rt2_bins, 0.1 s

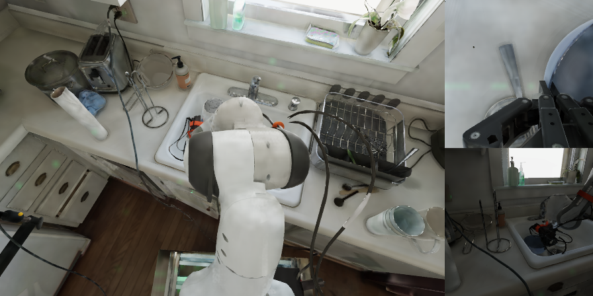R 590 98 -95, 11 3 -99, 99 7 11, 3. Camera 97 35 815, 45 2 -89, 4 -100 0

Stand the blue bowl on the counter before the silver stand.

0 120 133 148 128 127 137 255
